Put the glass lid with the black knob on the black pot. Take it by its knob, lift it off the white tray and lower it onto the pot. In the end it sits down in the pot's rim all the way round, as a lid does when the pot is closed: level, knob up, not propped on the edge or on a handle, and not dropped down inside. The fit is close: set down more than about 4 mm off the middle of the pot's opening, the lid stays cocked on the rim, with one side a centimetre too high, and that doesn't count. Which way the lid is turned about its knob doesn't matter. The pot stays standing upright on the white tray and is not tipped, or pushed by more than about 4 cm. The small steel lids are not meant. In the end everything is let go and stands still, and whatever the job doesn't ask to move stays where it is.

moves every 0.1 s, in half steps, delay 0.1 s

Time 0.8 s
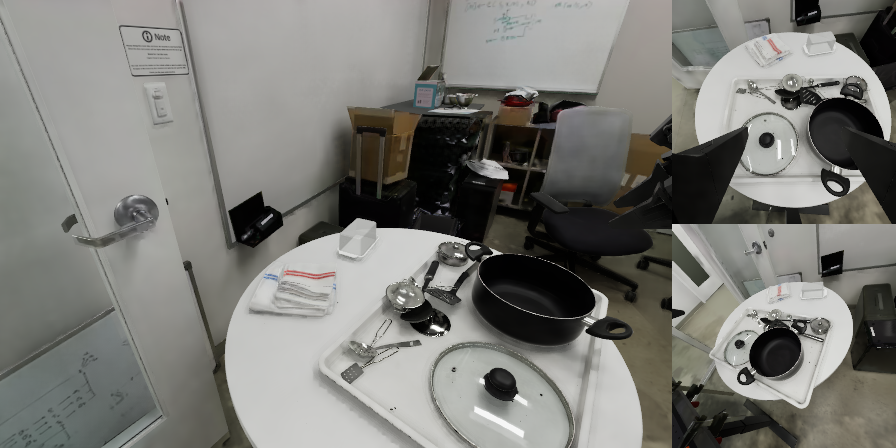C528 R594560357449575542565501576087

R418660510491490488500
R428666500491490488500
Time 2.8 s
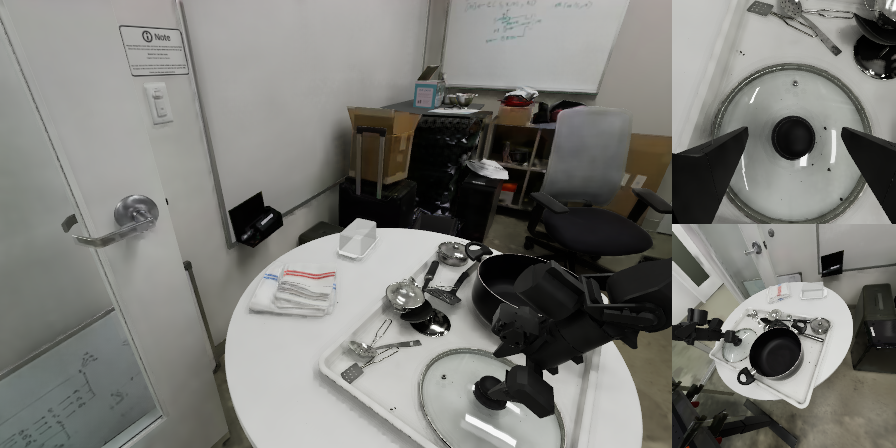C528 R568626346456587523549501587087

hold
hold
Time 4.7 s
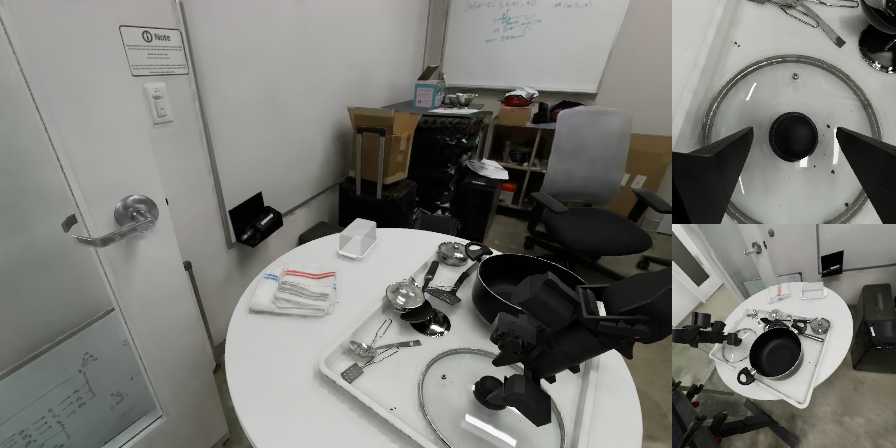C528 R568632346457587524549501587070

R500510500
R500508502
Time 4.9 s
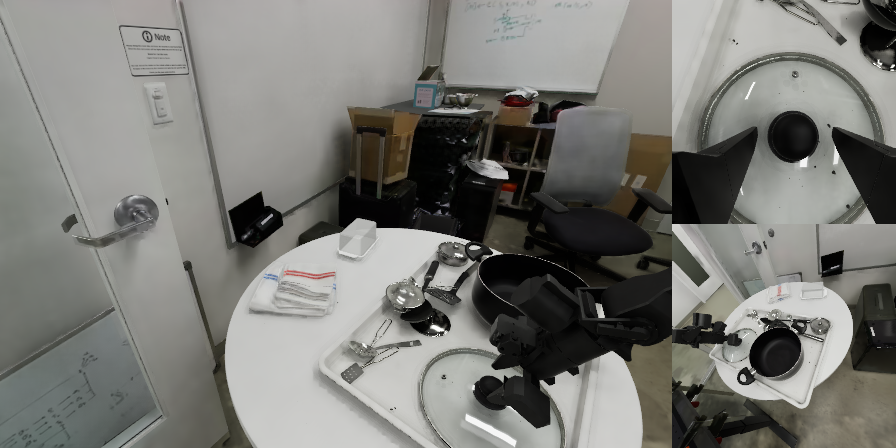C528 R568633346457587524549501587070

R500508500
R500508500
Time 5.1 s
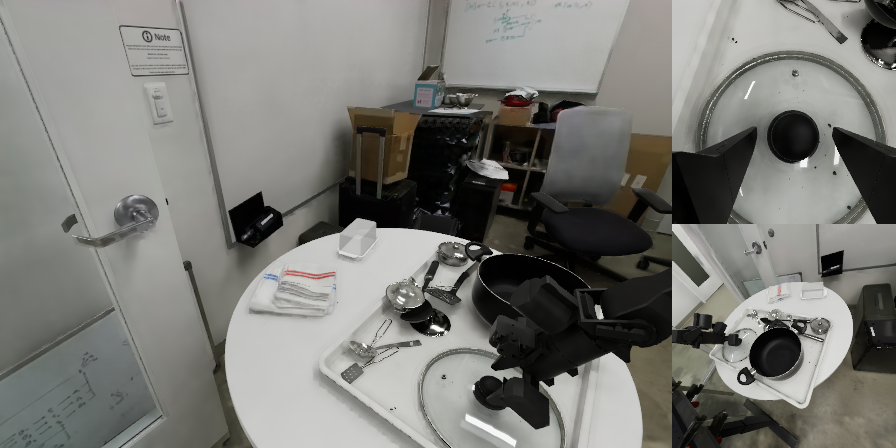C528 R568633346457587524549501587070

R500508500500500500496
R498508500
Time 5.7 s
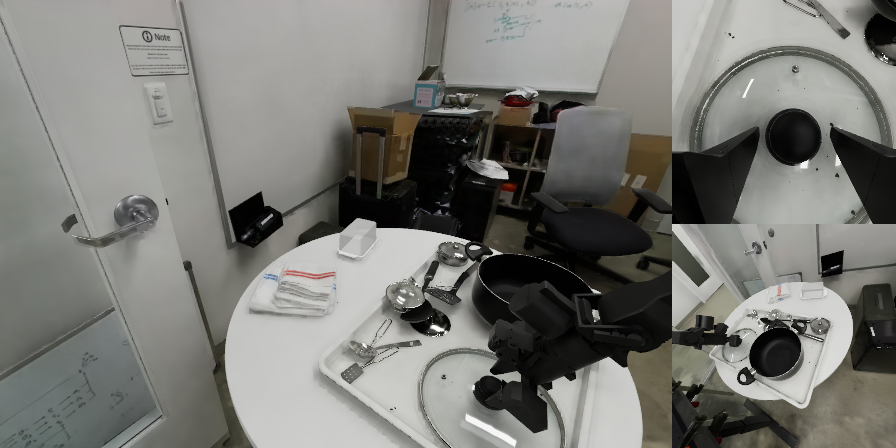C528 R568636346457587524549501587066

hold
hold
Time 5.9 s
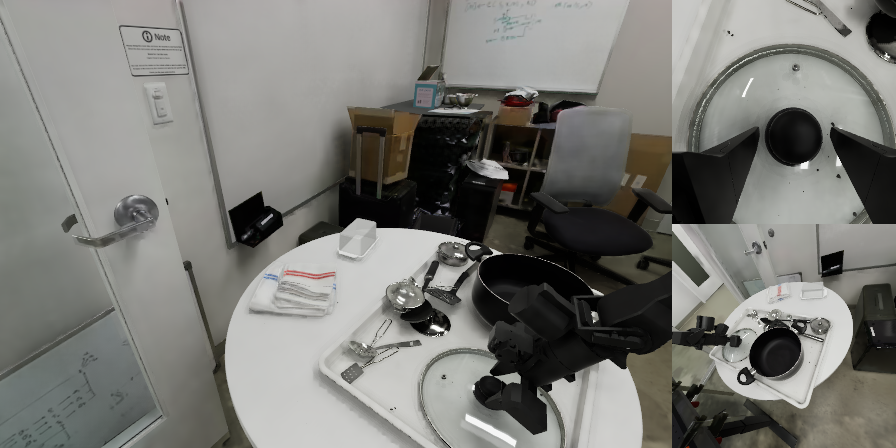C528 R568636346457587524549501587066

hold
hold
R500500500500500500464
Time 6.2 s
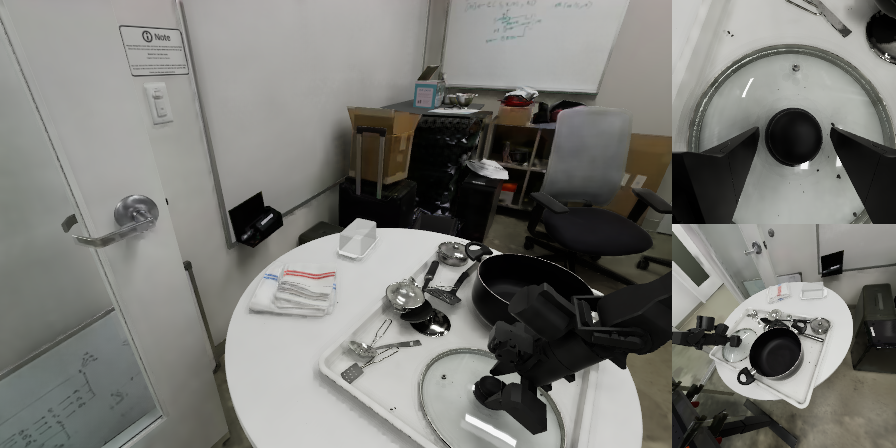C528 R568636346457587524549501587059

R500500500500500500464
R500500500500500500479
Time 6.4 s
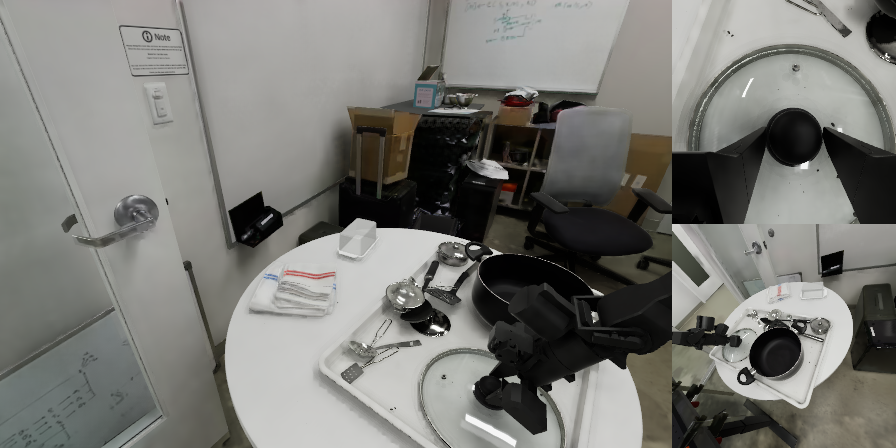C528 R568636346457587524549501587042

R500498502500500500490
R500500500500500500490
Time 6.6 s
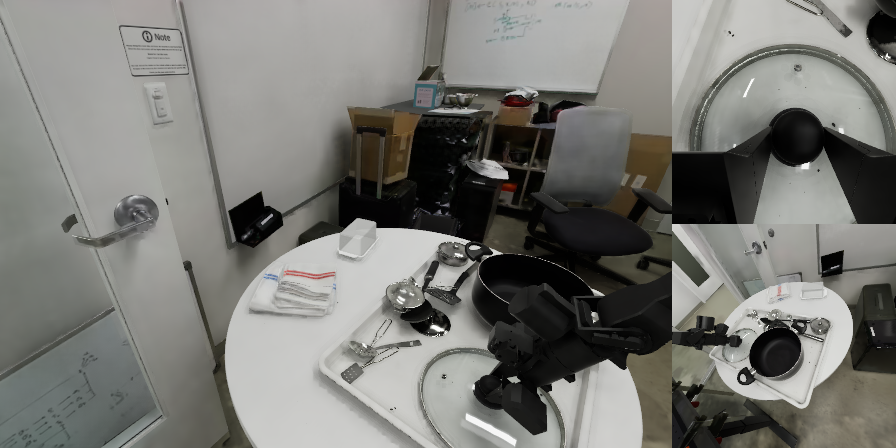C528 R568636346457587523549501587041

R500500500500500500490
R500488500
R500476500
R498448500500500502490
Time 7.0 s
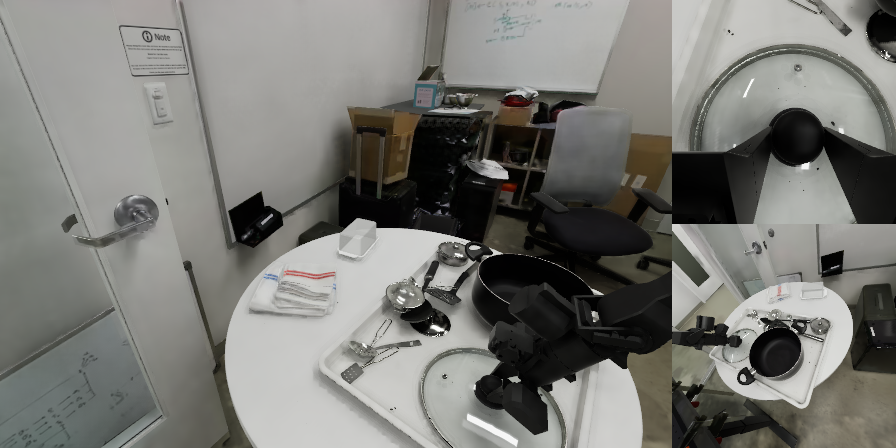C528 R569634345458588523549501587041

R494422501
R496396507
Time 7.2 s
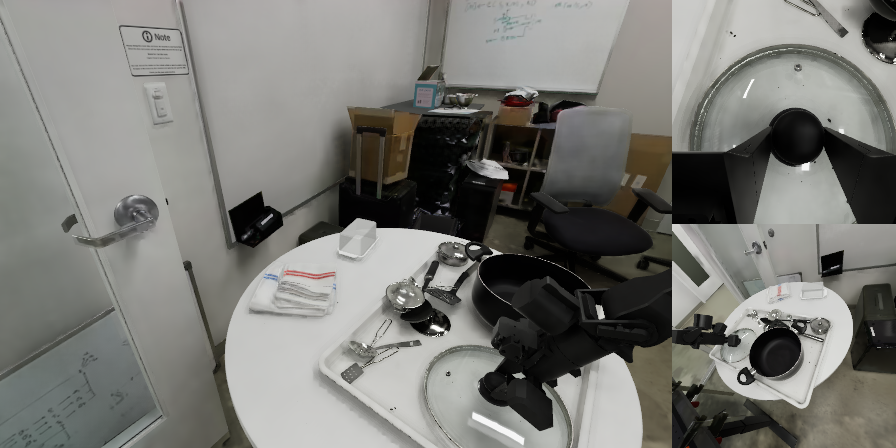C528 R569629346458588523549501587041

R500390506
R506396515501504504490
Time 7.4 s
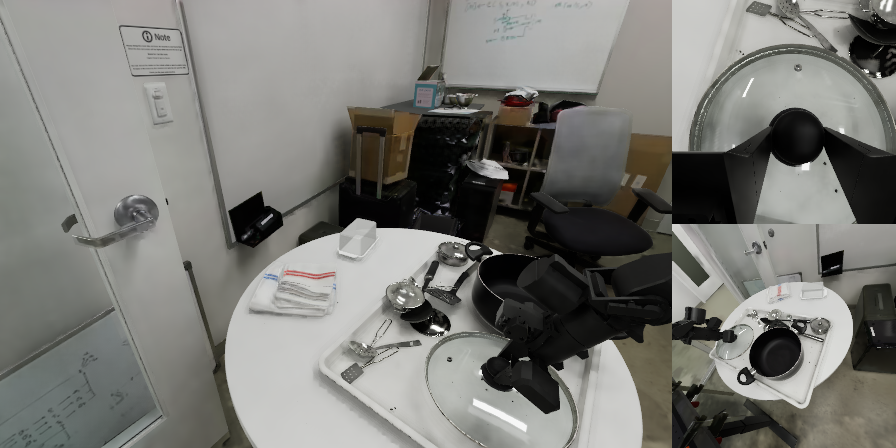C528 R569616346458588523549501587041

R512404522503506503490
R520422532502508501490
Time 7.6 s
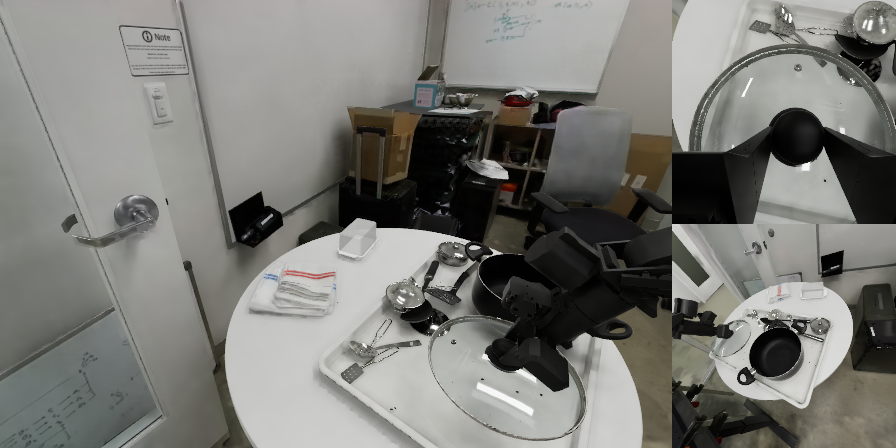C528 R570610348457587524551501586041

R526434537500510502490
R515460527500506502490
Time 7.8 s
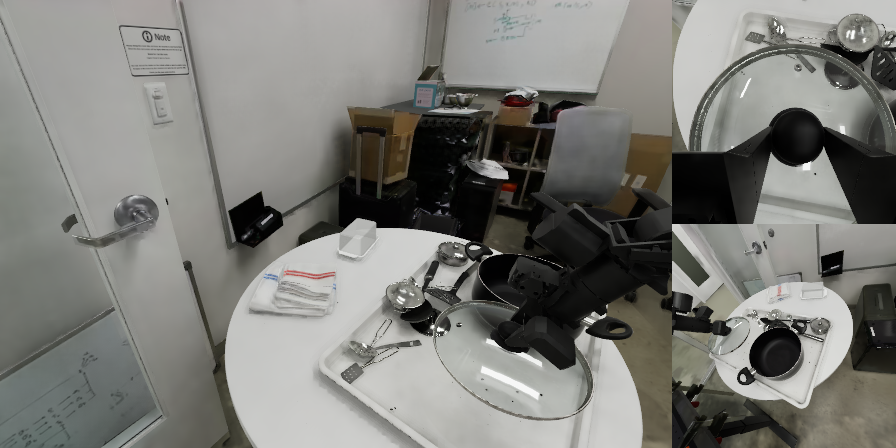C528 R573604352459587525553501585041

R502482510
R494492501
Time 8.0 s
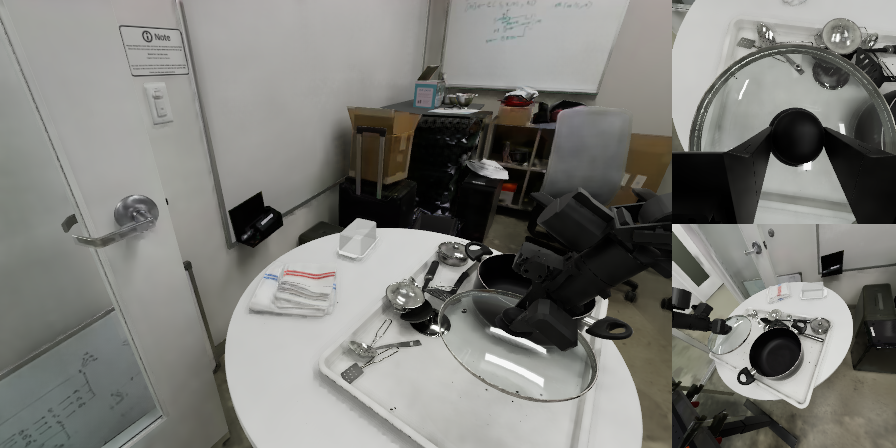C528 R574602353459587526555501584041

R496492499
R496492501
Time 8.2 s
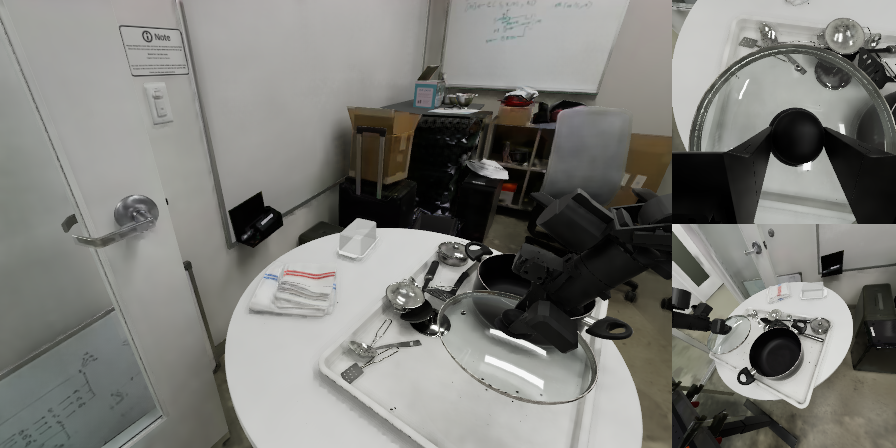C528 R573602353459587526554501584041

R496492501
R497492503
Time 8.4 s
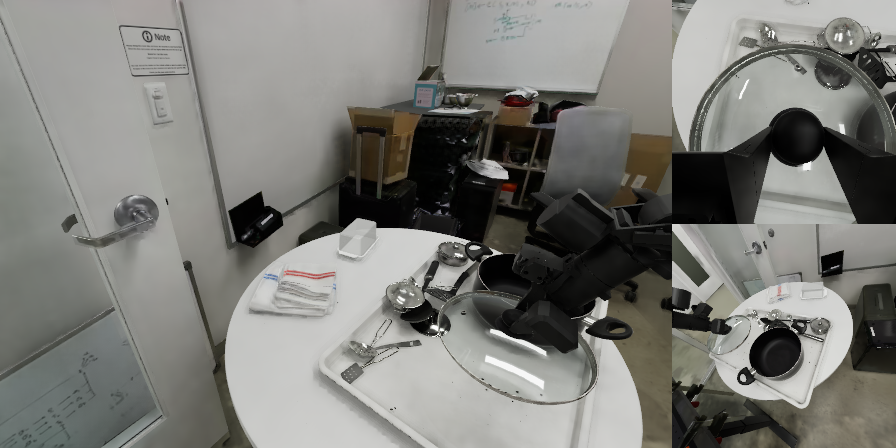C528 R573602353458587526554501584041

hold
hold
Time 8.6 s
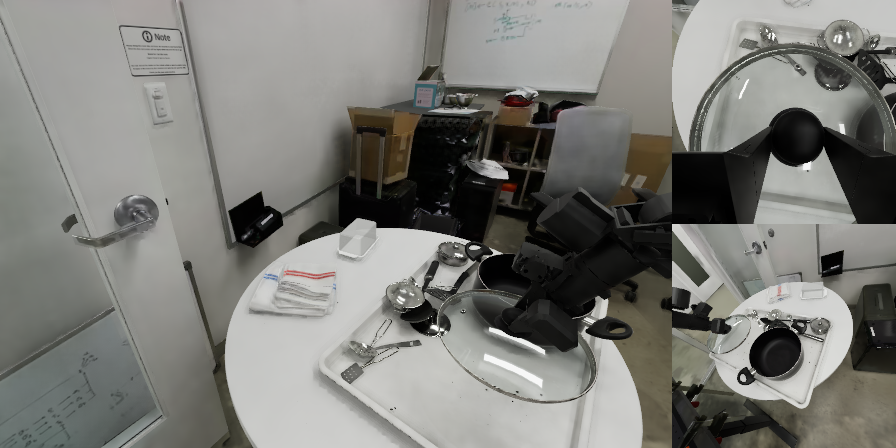C528 R573602353458587526554501584041

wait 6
R513500526500508500490
R548502591500524500490
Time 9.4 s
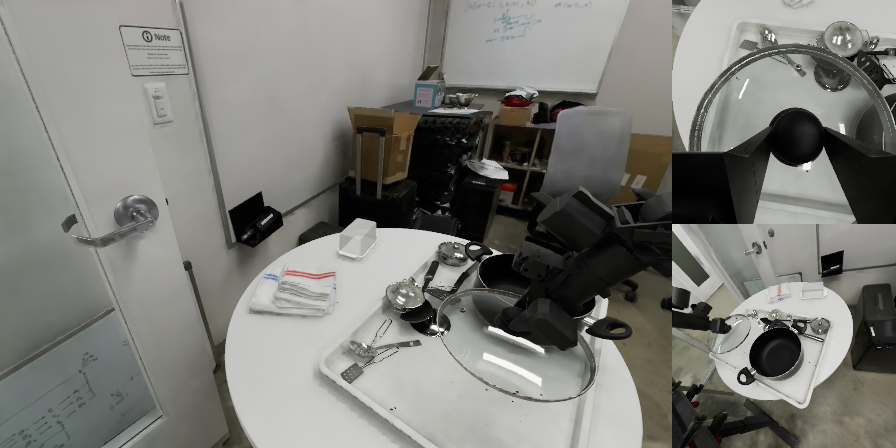C528 R573601354458587526555501584041

R600504667500542500490
R651508709500554500490
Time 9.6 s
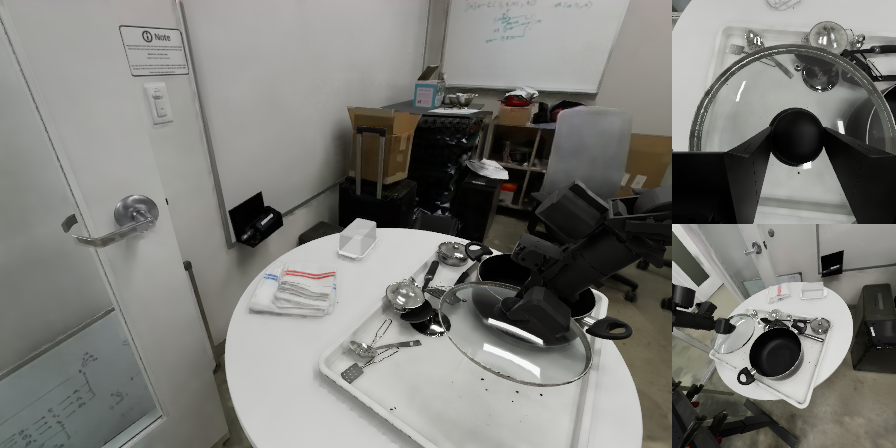C528 R582602369462587531565502576041

R680506707502556500490
R673508665500550498490
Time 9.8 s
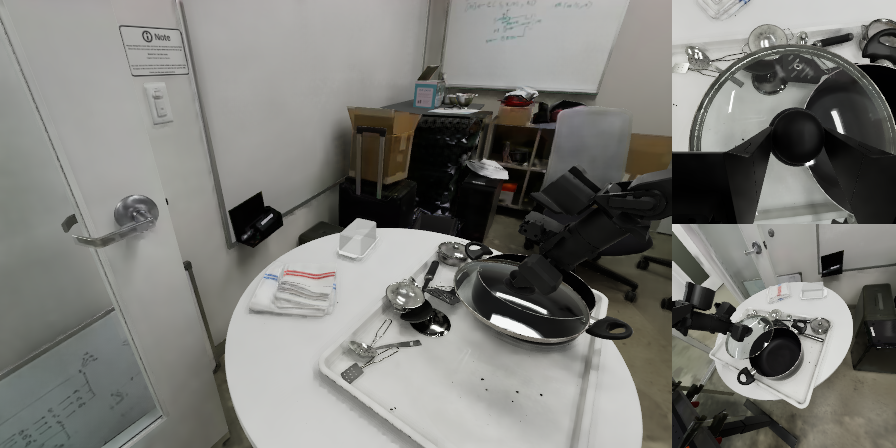C528 R604603395471587541582501557041

R622504599500532498490
R551502539500514500490
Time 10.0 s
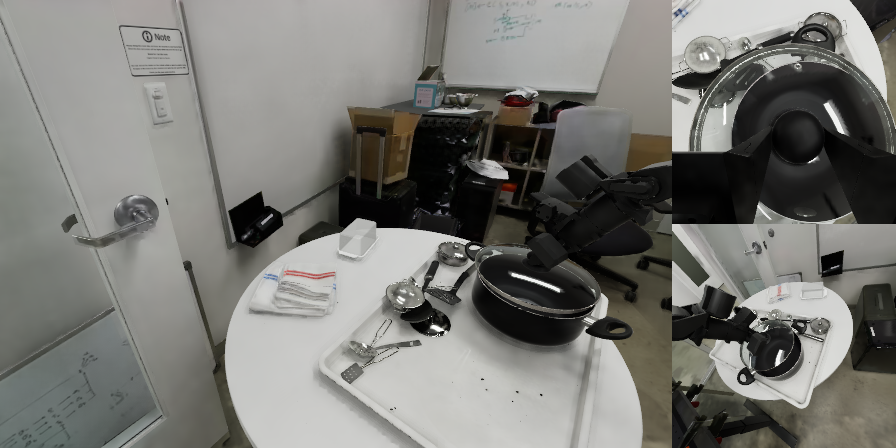C528 R615603404477587543588500548041

R505502505
R495502497
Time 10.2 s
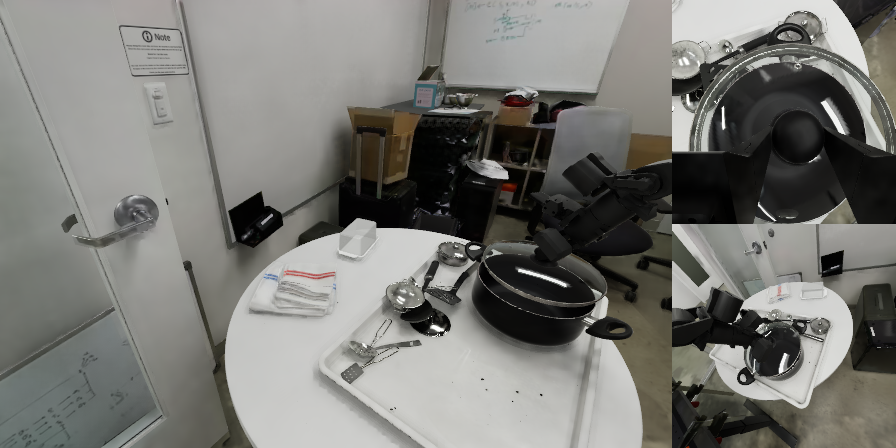C528 R615603404476587543587501549041

hold
hold
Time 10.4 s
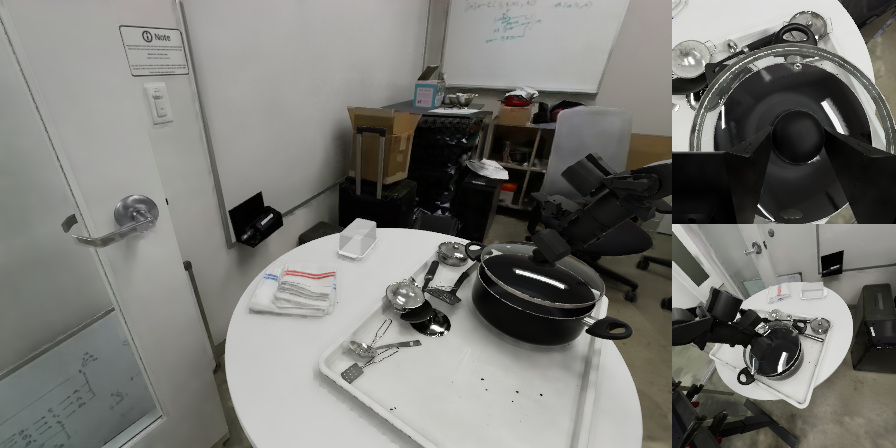C528 R615603404475587543587501549041

hold
hold
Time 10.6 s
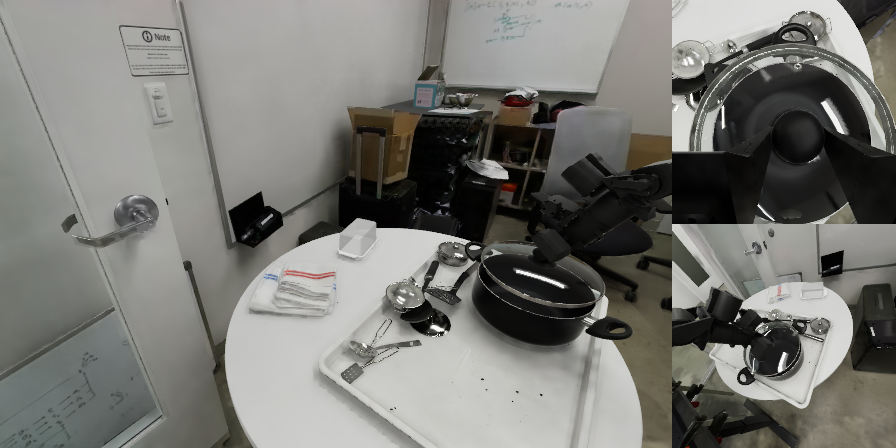C528 R615604404476587543587501548041

R498502500
R499506502
R501508504
R499508502
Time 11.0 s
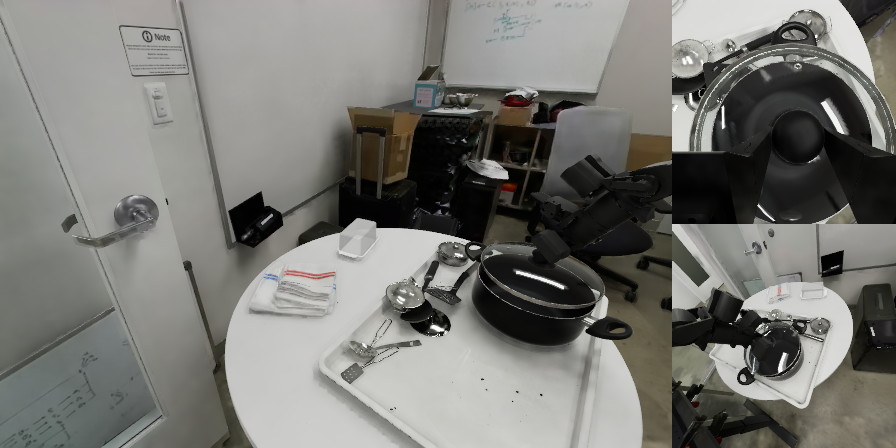C528 R615604404476587543587501548041

R498508500
R498508500
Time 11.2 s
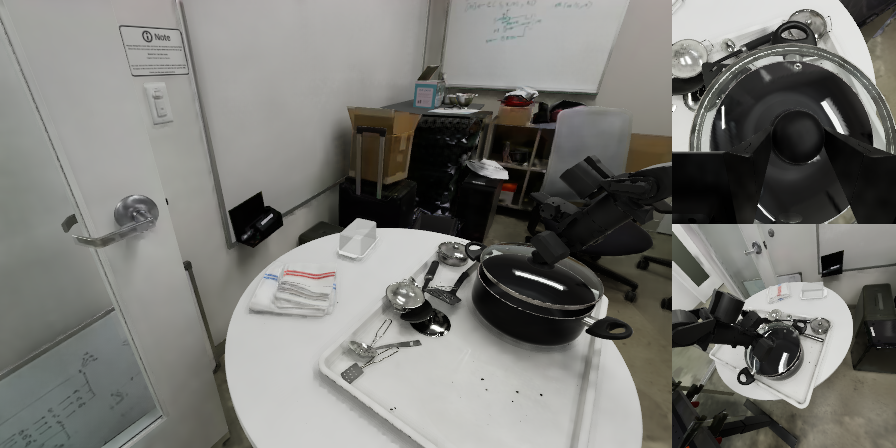C528 R615605404476587543588501548041

R500510500
R500508502
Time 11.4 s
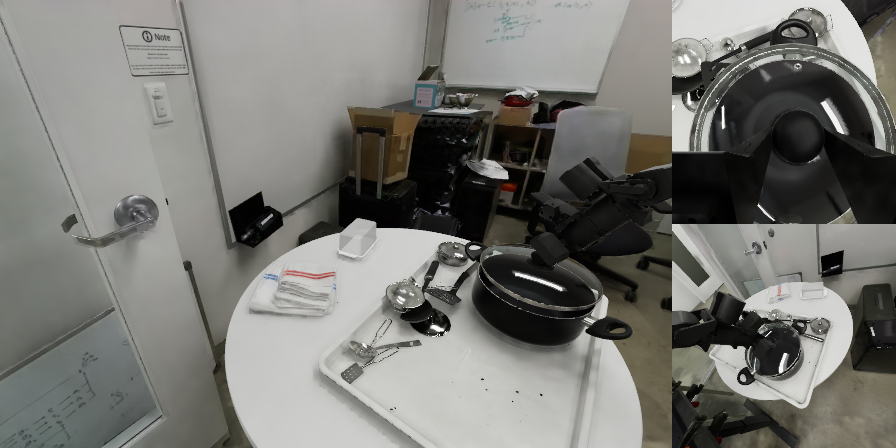C528 R615606404476587543588501548041

R500506500
R500508500
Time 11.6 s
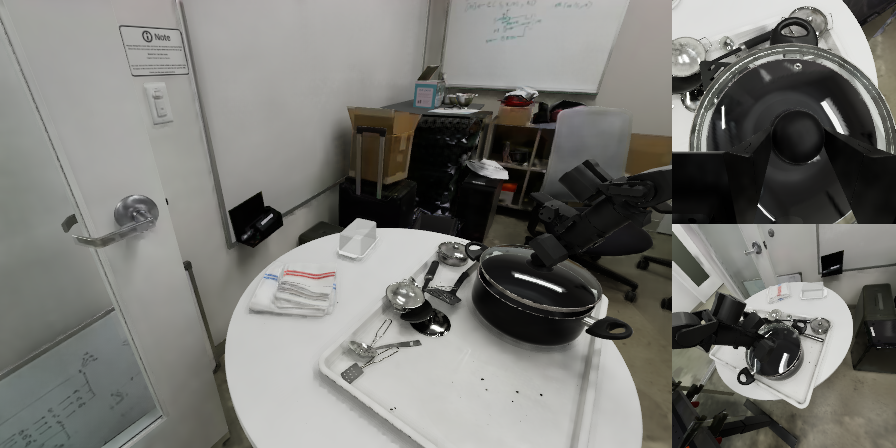C528 R615607404476587543588501548041

R498508500
R500508500
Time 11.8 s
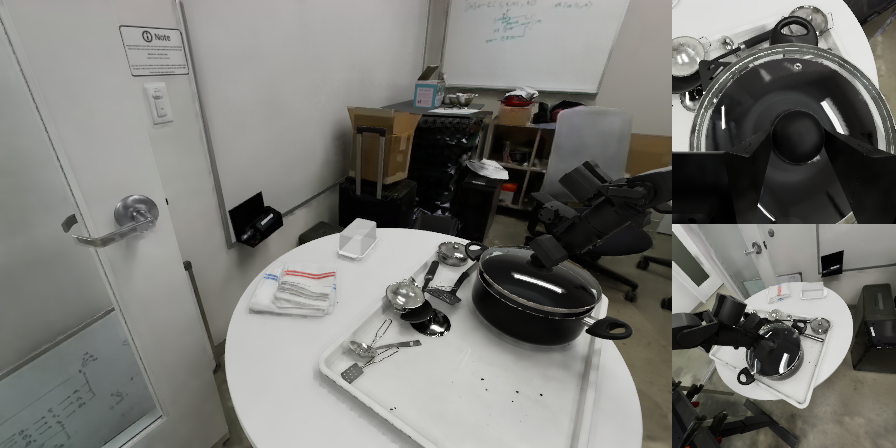C528 R615607404476587543588501548041

R500508500
R502510500
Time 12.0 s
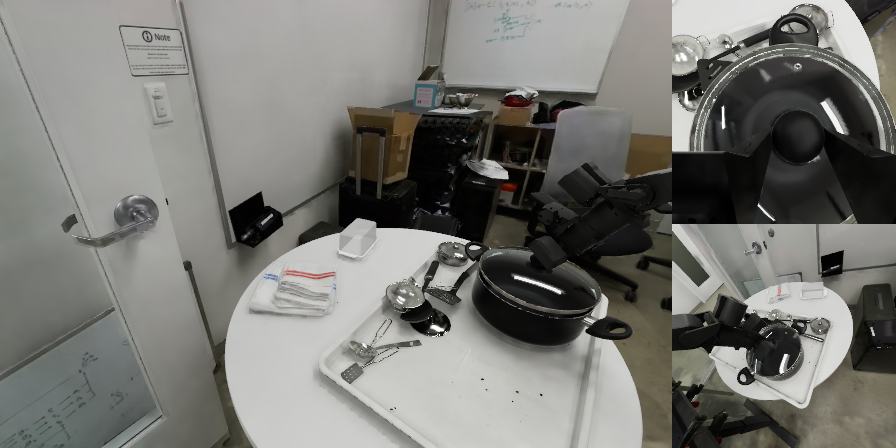C528 R615608404476587543588501548041

R500510500
R500508500
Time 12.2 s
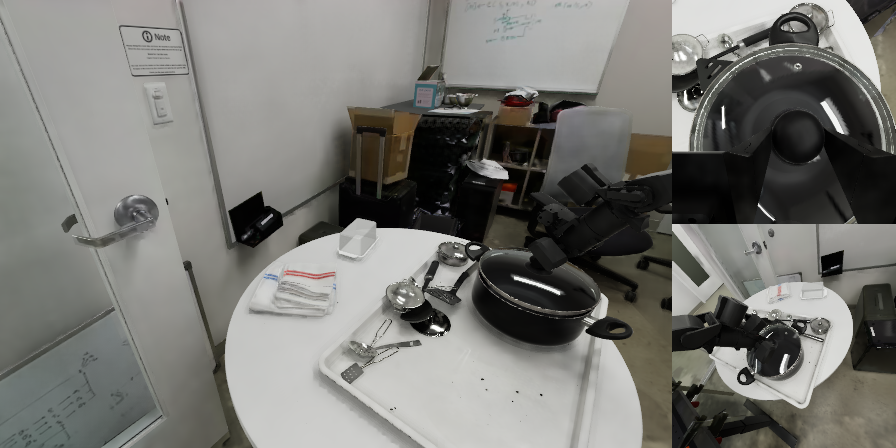C528 R615609404476587543588501548041

R500508500
R500508500
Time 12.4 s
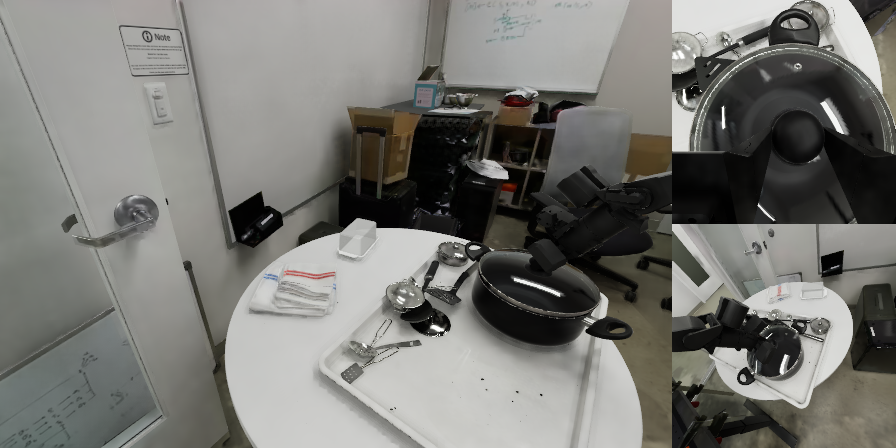C528 R615610404476587543588501548041

R500510500
R500510500
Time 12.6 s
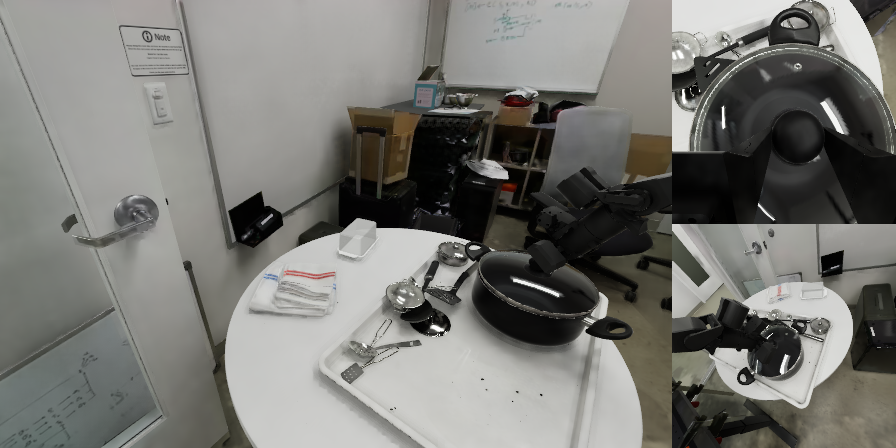C528 R615610404476587543588501548041

R501510498
R501510498
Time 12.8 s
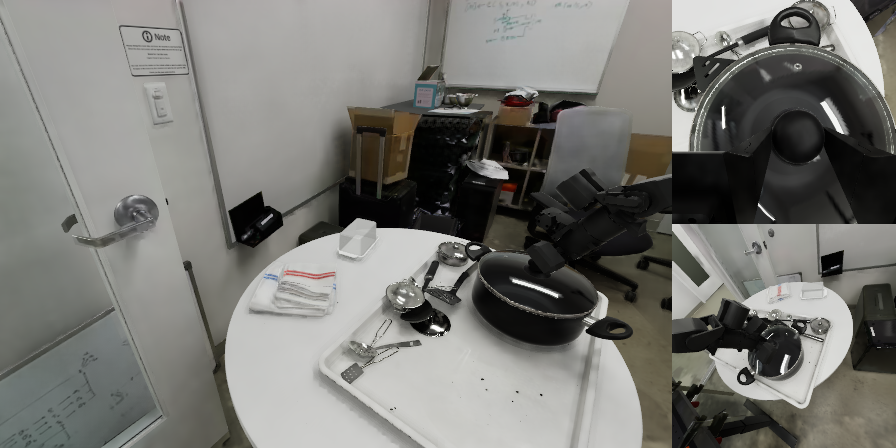C528 R615611404475587543588501548041

R501512498
R500512498
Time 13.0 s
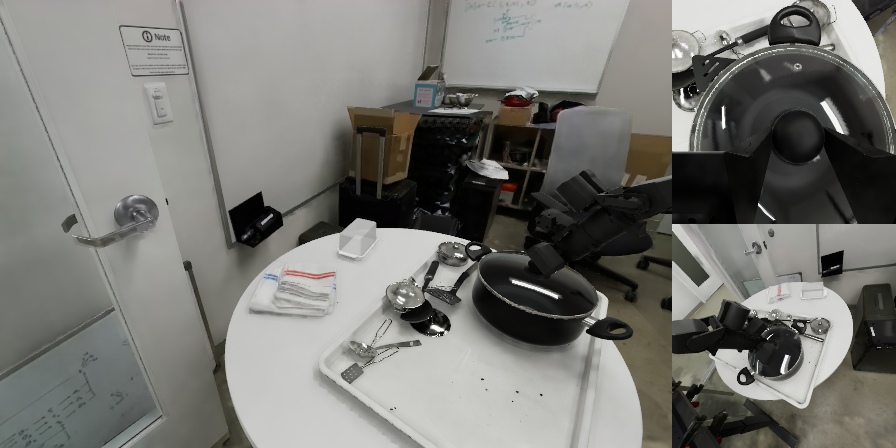C528 R615612404475587543588501548041

R500512500
R500510498
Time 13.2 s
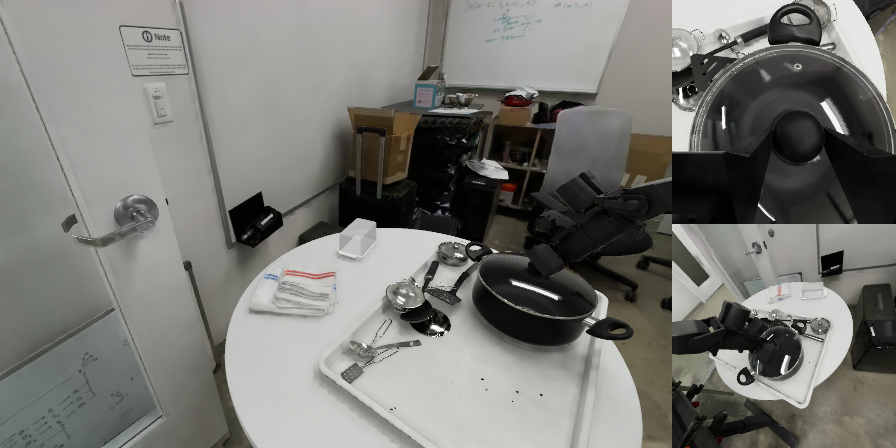C528 R615612404476587544588500548041

R500512498
R501514496
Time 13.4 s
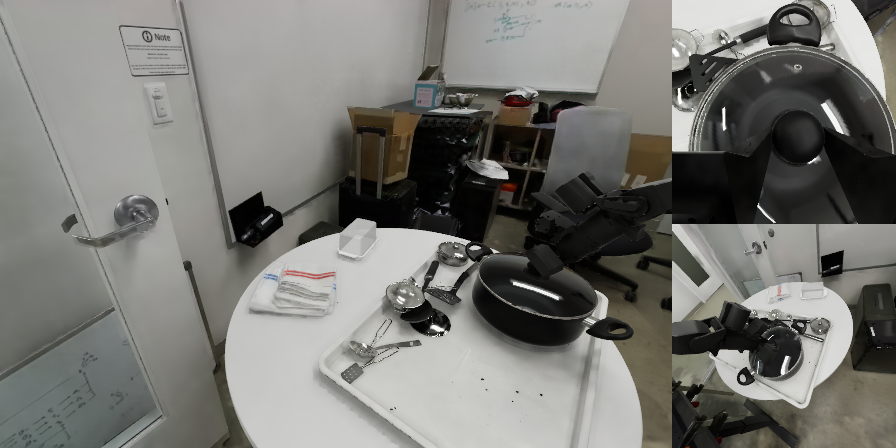C528 R615613405476586544588500548041

R501516498
R501518496
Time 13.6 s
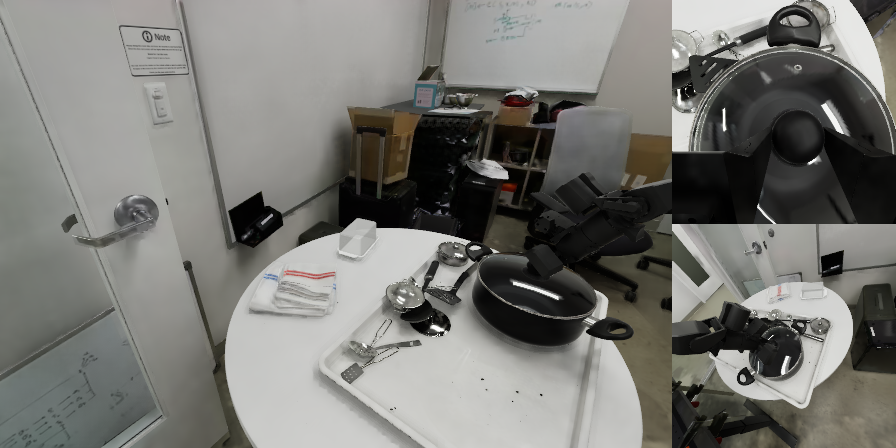C528 R615613405475586545588500548041

R500500500500500500490
R500500500
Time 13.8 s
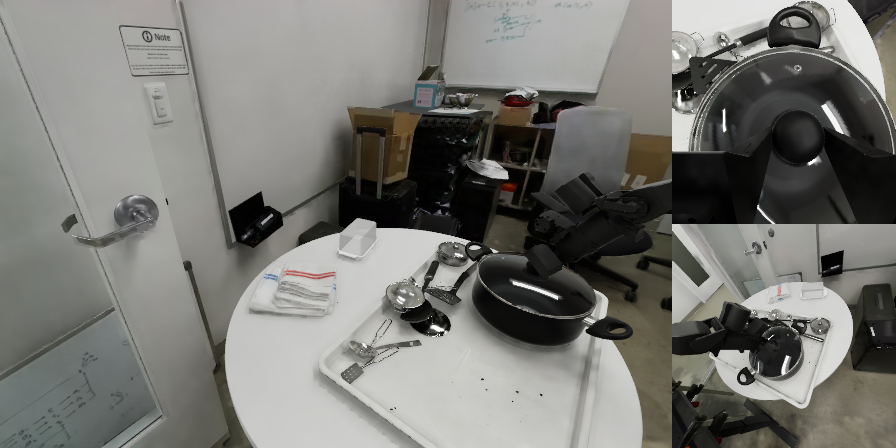C528 R614613405475586545588500548041

R500506498
R500504498
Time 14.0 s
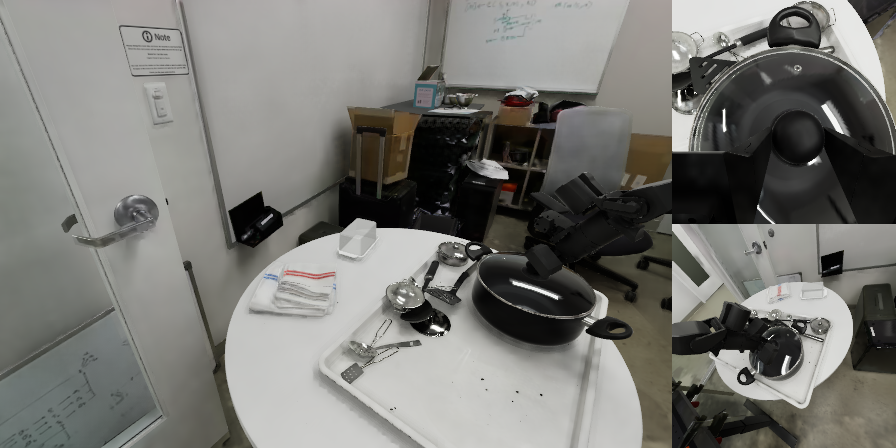C528 R614613405475586545588500548041

R501506498
R502506500500500500530
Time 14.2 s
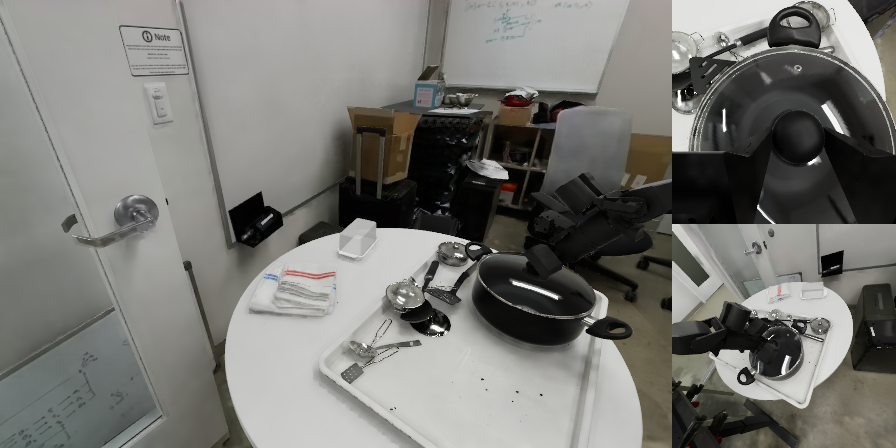C528 R614613405475586545588500548041

R501506498500500500530
R501506496498500499522
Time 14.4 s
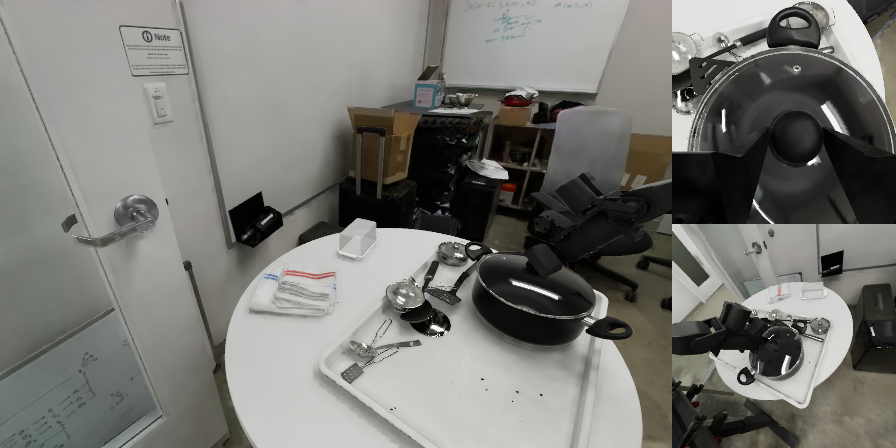C528 R614613405475585546588500548070

R501504498
R501482498
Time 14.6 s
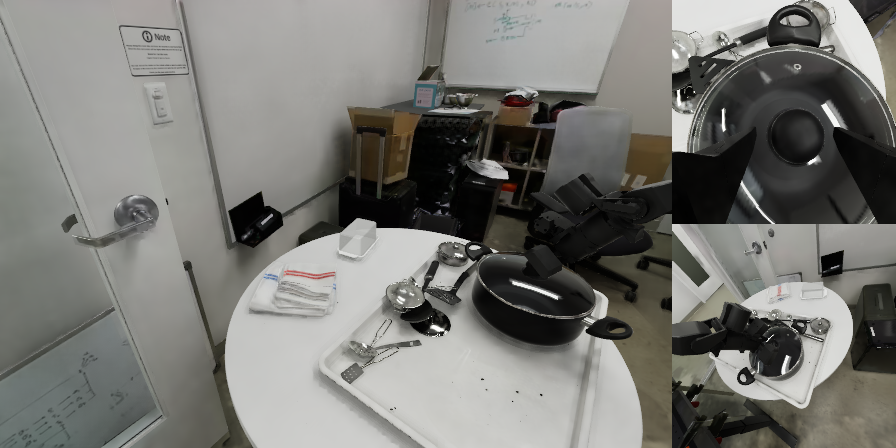C528 R614613405475586544588500548071

R501464498
R508434484
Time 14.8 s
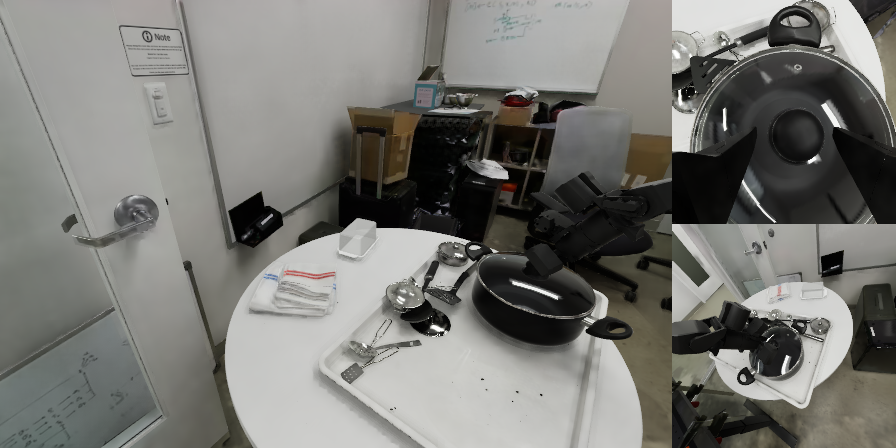C528 R615610405475586545588500548071

R516412471
R526404454
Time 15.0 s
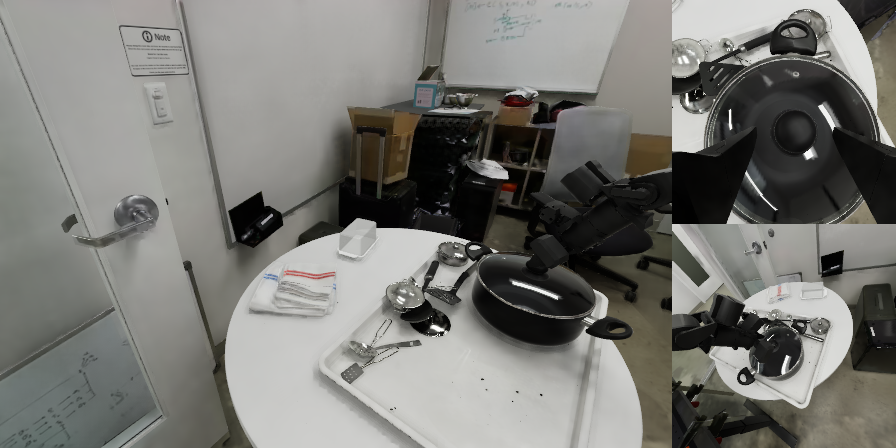C528 R616601403475586545588500548071

R531406445
R520446464
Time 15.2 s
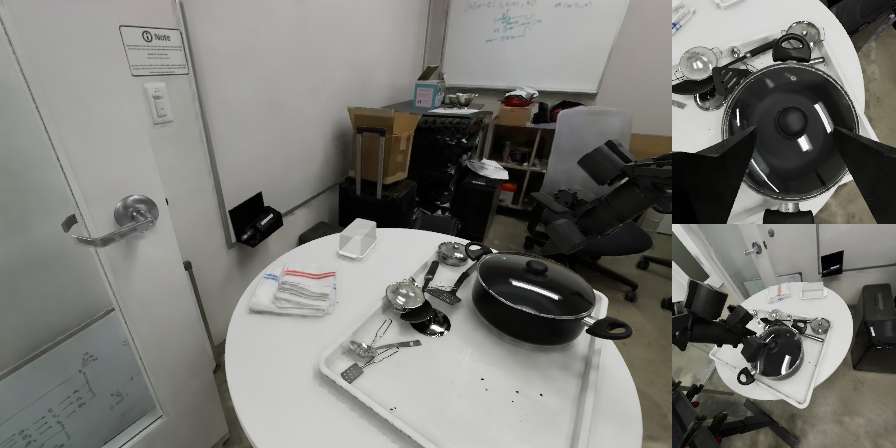C528 R619590397475586545588500548071

R507484488
hold
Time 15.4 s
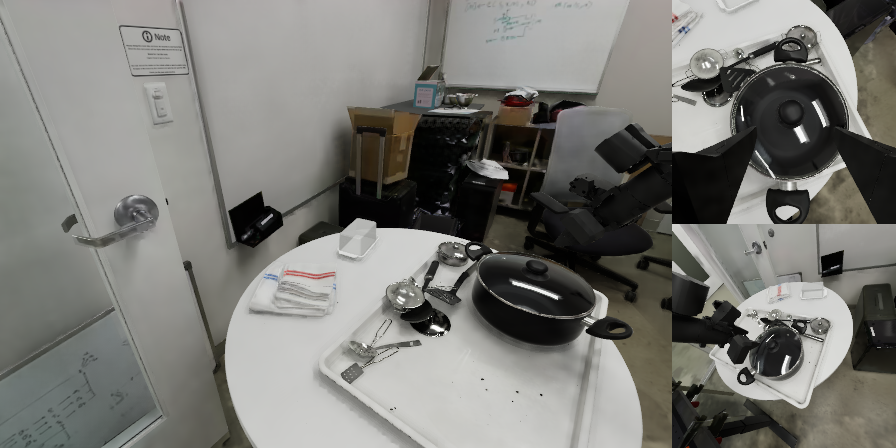C528 R619589396475586545588500548071

hold
hold
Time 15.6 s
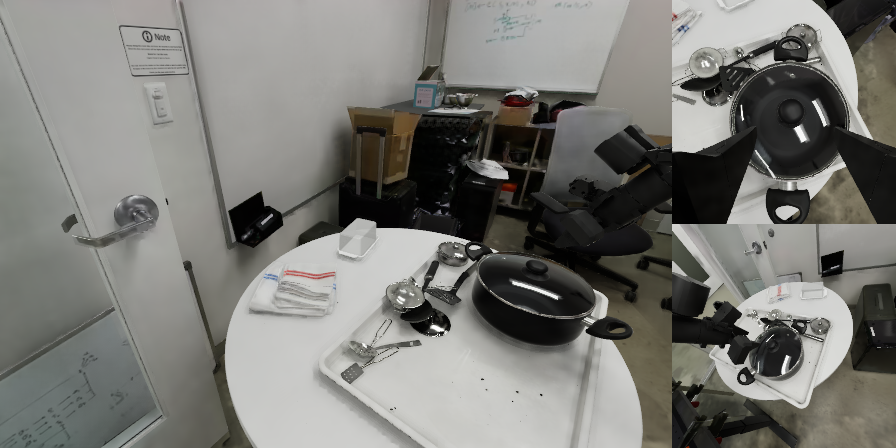C528 R619589396475586545588500548071

hold
hold
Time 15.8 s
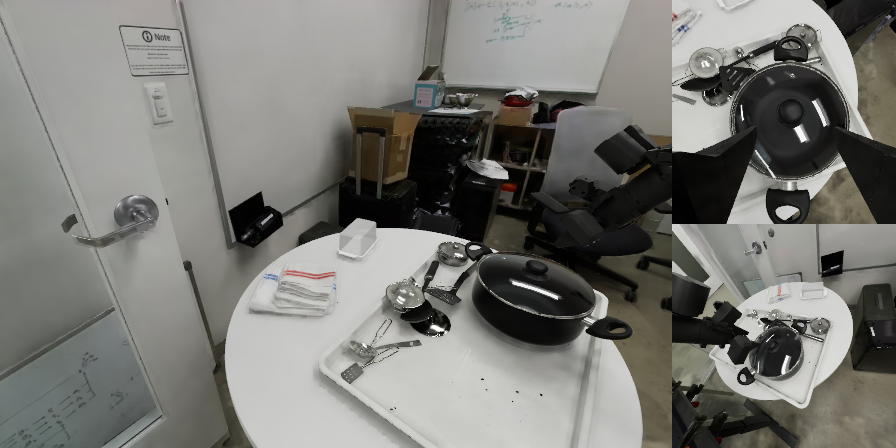C528 R619589396475586545588500548071

hold
hold
